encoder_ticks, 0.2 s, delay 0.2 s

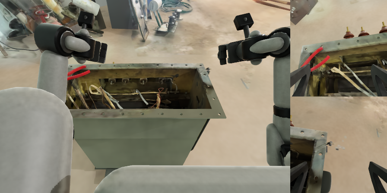R joints -11 24 14 -140 41 89 19, 566 -269 807, 82 -9 -57, 4 -98 22, 89. L joints -11 24 14 -140 40 89 19, 566 270 813, 83 11 -55, -2 -97 -22, 89. Torso joints 500. Base. Camera 63 59 1086, 70 0 -72, 1 -100 0
1924,2326,2203,461,2511,3061,2265,89,1922,2322,2205,455,2506,3062,2269,89,500,0,0,2048

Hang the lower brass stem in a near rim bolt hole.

1924,2326,2203,461,2511,3061,2265,89,1922,2322,2205,455,2506,3062,2269,89,500,19,-4,2049
